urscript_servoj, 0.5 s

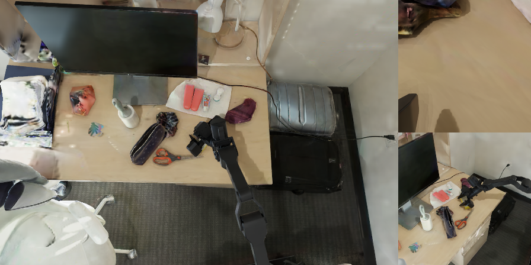R joints 5 157 125 -11 -23 -24, 659 131 36, 63 45 -63, 61 -79 5, 66. Camera 282 184 1183, 30 -5 -95, -17 -99 0
servoj([0.0953, 2.7321, 2.1823, -0.1961, -0.4001, -0.4111])
rq_move(60)

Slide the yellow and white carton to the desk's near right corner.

servoj([0.0552, 2.6657, 2.0992, -0.2803, -0.4008, -0.4773])
